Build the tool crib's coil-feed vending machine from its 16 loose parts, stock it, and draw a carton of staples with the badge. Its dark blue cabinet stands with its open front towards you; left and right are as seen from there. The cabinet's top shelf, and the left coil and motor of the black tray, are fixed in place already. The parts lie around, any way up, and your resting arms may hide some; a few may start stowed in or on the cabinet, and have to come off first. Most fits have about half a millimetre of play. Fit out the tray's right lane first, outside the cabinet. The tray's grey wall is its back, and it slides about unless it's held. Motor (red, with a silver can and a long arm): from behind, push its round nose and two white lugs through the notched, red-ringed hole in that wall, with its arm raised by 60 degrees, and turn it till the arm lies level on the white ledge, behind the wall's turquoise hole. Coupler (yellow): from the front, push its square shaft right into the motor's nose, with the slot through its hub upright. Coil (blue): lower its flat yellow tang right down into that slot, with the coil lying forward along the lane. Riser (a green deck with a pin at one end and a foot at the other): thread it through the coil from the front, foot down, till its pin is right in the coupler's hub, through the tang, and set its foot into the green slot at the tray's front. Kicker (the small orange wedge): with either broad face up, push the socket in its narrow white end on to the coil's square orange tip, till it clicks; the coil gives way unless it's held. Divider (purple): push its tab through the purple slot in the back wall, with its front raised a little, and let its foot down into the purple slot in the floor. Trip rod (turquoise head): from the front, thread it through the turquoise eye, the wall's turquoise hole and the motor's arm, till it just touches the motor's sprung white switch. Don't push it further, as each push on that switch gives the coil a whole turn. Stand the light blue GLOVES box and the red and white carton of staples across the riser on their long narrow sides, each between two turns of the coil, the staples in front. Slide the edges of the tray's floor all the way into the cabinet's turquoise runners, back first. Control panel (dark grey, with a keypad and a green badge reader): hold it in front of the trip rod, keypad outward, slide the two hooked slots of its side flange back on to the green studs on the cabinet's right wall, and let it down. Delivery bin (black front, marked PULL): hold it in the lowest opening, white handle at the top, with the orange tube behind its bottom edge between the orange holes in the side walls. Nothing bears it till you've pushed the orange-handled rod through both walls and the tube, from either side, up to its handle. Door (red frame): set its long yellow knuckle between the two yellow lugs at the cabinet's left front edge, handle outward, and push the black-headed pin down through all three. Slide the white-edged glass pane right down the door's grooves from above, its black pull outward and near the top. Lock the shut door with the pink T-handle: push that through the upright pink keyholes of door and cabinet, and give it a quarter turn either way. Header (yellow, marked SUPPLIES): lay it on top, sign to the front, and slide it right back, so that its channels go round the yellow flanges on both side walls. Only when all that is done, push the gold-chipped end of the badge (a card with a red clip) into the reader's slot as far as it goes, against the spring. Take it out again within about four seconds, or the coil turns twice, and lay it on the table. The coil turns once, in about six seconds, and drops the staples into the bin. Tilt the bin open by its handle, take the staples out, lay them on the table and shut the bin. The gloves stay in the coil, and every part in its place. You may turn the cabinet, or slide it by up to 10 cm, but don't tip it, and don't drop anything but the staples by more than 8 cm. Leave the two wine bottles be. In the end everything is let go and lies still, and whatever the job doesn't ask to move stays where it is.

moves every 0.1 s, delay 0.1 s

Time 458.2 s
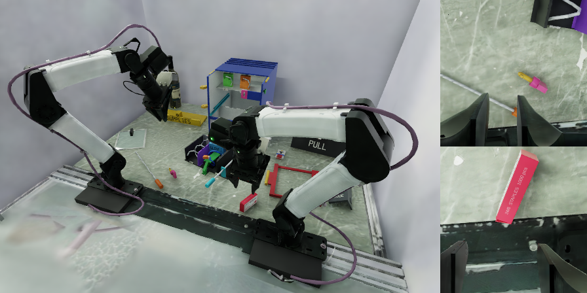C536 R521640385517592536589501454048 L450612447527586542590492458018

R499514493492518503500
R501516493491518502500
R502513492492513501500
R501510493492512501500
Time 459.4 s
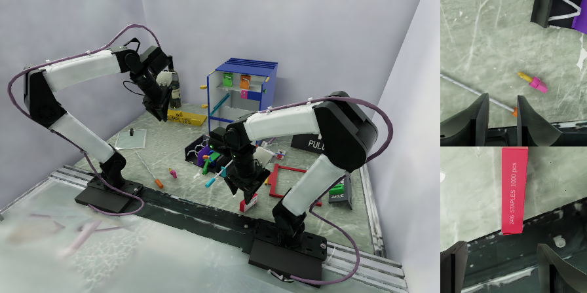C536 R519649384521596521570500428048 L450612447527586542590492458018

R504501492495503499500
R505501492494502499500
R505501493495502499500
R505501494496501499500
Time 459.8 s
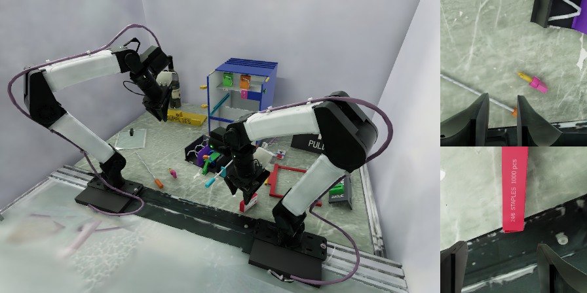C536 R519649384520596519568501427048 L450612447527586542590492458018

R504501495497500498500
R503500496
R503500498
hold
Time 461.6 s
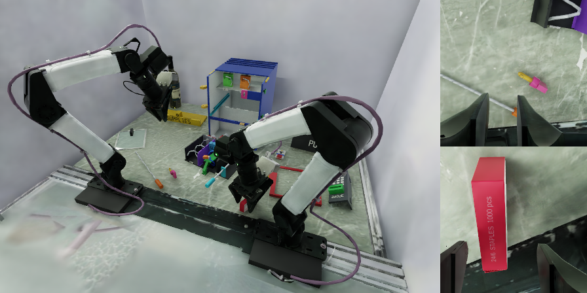C536 R523658383522596514567496426048 L450612447527586542590492458018

R498507505
R497504505
R497502505
R497502504
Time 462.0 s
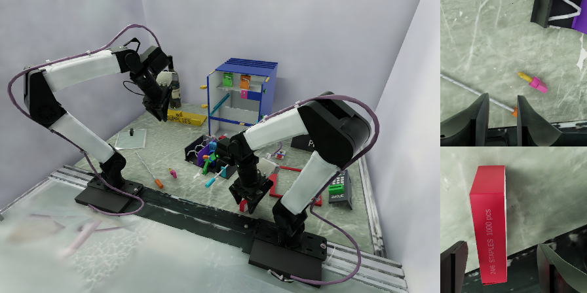C536 R523659384522596514567496426048 L450612447527586542590492458018

R498502504
R498502503
R498501503
R499501502
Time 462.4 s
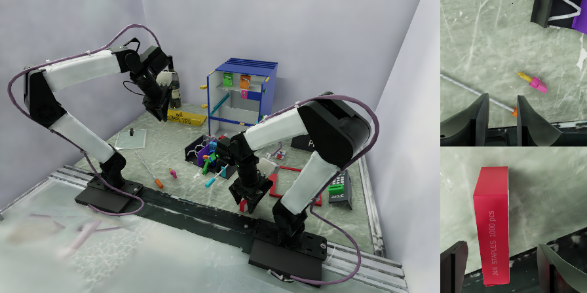C536 R523660384522596515567496426048 L450612447527586542590492458018

hold
hold
hold
hold
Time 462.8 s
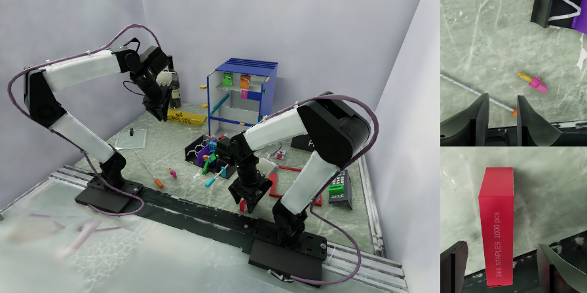C536 R522660384521597516568497427048 L450612447527586542590492458018

hold
R500500500500501500460
R500500500500501500460
R500500500500501500471
R500500500500501500495
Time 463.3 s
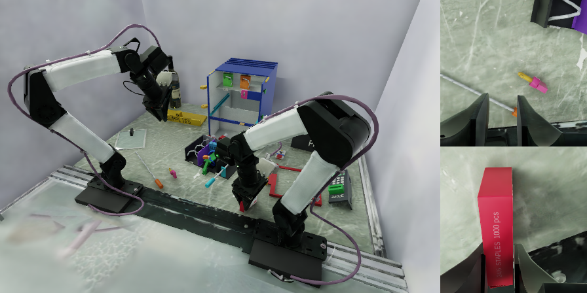C536 R522660384521597516568497427013 L450612447527586542590492458018

R500500500500501500495
R500500500501501500495
hold
hold
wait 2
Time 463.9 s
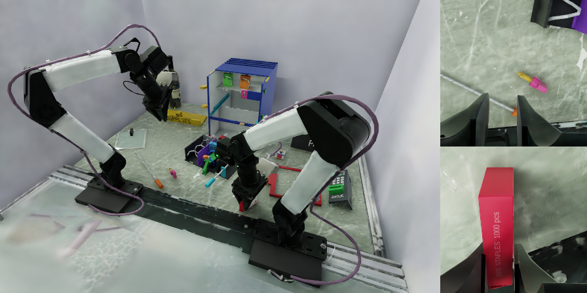C536 R522660385521597516568497426013 L450612447527586542590492458018

R500487500
R500474501
R496466509500491500490
R490461520501483501490
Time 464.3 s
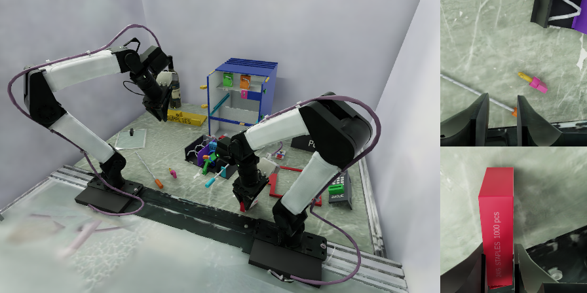C536 R523658384521597515567497426013 L450612447527586542590492458018

R487465526500474501490
R488471527500470499490
R489476526499467498490
R487478526499466499490
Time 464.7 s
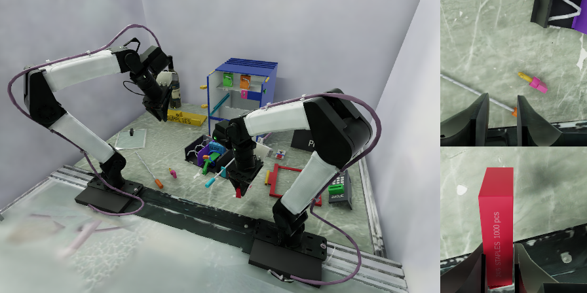C536 R519649391516597520580499439013 L450612447527586542590492458018

R486479528499466500490
R485479529499466501490
R482480529500466502490
R480480530500465503490
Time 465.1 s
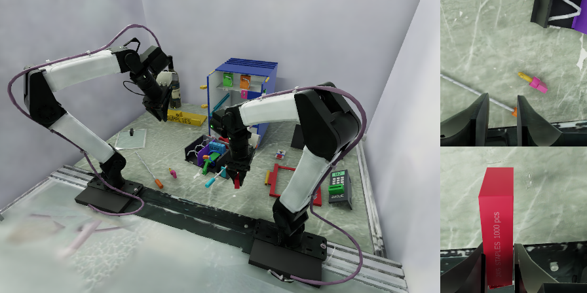C536 R516645398513597522593495464013 L450612447527586542590492458018

R479481532501465503490
R478482533501465504490
R478483534502465505490
R477483534502465505490
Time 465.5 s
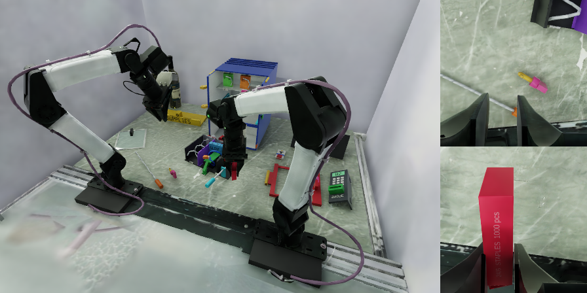C536 R513642405507597522600495492013 L450612447527586542590492458018

R477484535502465505490
R476484535502465505490
R476485535502465506490
R477485535503465506490
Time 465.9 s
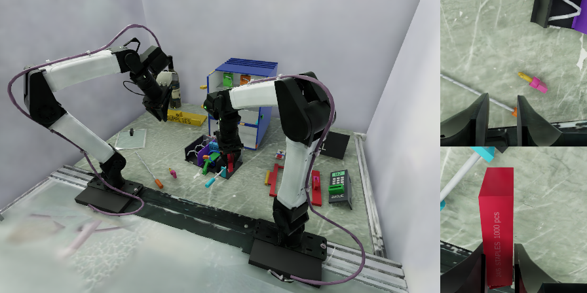C536 R508639413500598521598496520013 L450612447527586542590492458018

R477486535503465506490
R477487534503465506490
R477488534503465506490
R477489533502465506490
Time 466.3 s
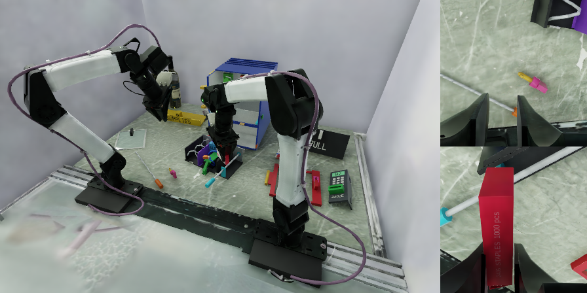C536 R504638421493598520588497547013 L450612447527586542590492458018

R478490532502465506490
R478492532501465505490
R480494528501467505490
R481496525501470505490
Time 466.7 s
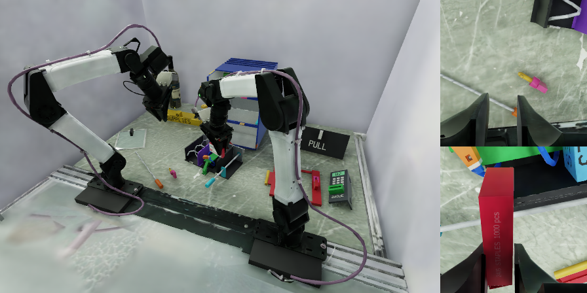C536 R500638430486598516571499570013 L450612447527586542590492458018

R484496520501474505490
R486494515501480505490
R488495512502486506490
R489497509502490506490
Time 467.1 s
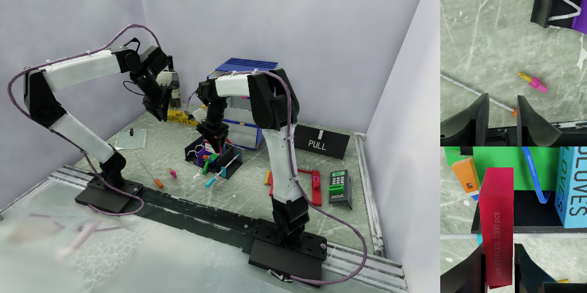C536 R497640435484598512556499583013 L450612447527586542590492458018

R490499508502493506490
R490502508501494506490
R490505508501494506490
R490506508501495505490
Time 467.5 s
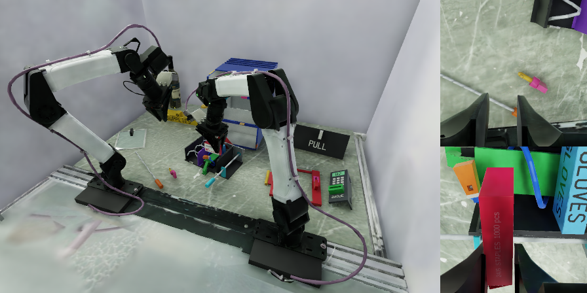C536 R497640435483598511552500585013 L450612447527586542590492458018

R491504507501495505490
R491502506501496505490
R491500506501496505490
R491500505501496505490
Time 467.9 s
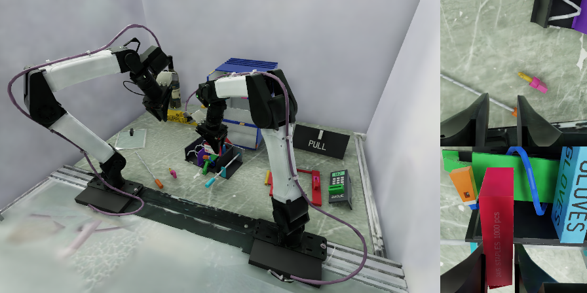C536 R497642436483598511551500586013 L450612447527586542590492458018

R491500505501496505490
R491500505501496505490
R492499505501497505490
R494499504501498504490
R497498503
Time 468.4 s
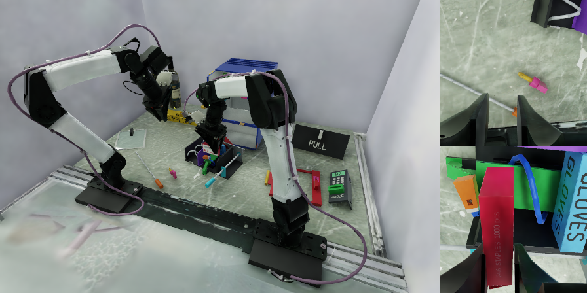C536 R495642436479597510549501587013 L450612447527586542590492458018

R498498502
hold
hold
hold
